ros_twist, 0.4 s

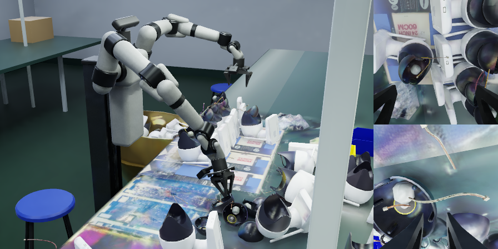R 512 -226 55, 36 -26 -90, 33 93 -14, 26. L 384 455 304, 0 0 -100, -100 4 0, 88. Camera 860 -1660 869, -32 89 -34, 94 34 0

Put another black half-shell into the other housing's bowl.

right_twist: {linear: {x: 0.011, y: -0.009, z: -0.022}, angular: {x: -0.01, y: -0.01, z: 0.01}}
right_gripper: {position: 0.000}
left_twist: {linear: {x: 0.000, y: 0.000, z: 0.000}, angular: {x: 0.00, y: 0.00, z: 0.00}}
left_gripper: {position: 0.090}
